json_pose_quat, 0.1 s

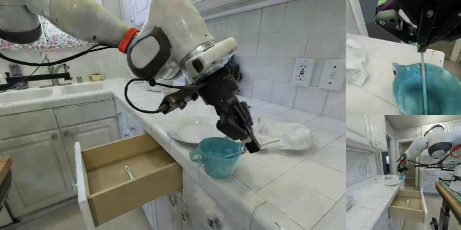R 669 -293 307, 26 -52 -81, -90 -44 -1, 4. Camera 388 -478 495, 45 82 -36, 87 -49 -4
{"arm": {"position": [0.669, -0.293, 0.307], "rotation": [0.158, 0.808, -0.505, 0.260], "gripper": 0.004}}

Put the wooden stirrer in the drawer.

{"arm": {"position": [0.677, -0.303, 0.328], "rotation": [0.165, 0.807, -0.498, 0.269], "gripper": 0.000}}
